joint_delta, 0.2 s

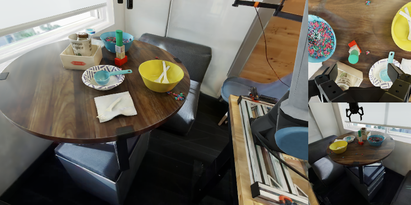R joints -197 -65 59 -84 -90 114, 680 -72 248, 0 0 -100, -75 66 0, 85. Camera 379 510 357, 17 -73 -67, -94 -32 11

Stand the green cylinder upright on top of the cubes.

R500495496506499500501
